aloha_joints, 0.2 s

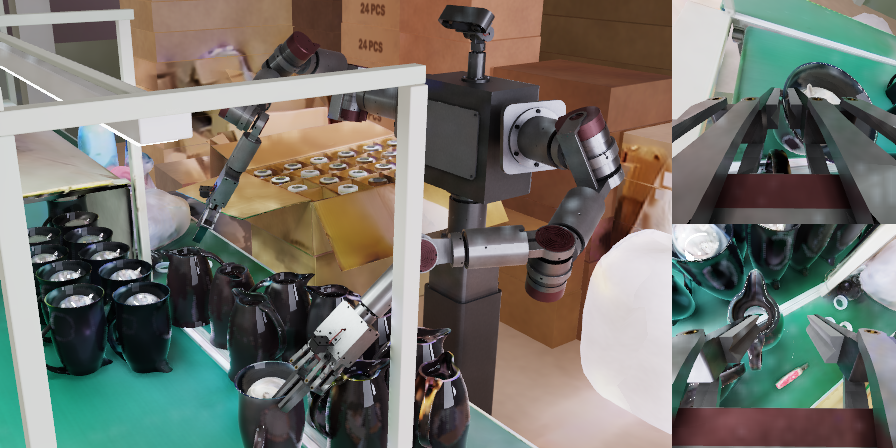R joints 14 90 -43 -39 104 79 80, 567 -343 228, 32 -42 -85, -53 -82 20, 57. L joints 26 57 -30 -54 -52 43 -43, 742 389 177, 69 -20 -70, -2 -97 26, 9. Camera 1329 1414 936, -53 -78 -34, -83 56 0
[0.456, 0.988, -0.523, -0.944, -0.909, 0.750, -0.757, 0.11, 0.248, 1.567, -0.746, -0.685, 1.814, 1.381, 1.404, 0.68]

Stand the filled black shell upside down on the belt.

[0.465, 0.991, -0.521, -0.947, -0.890, 0.745, -0.782, 0.42, 0.181, 1.560, -0.752, -0.607, 1.799, 1.352, 1.369, 0.69]
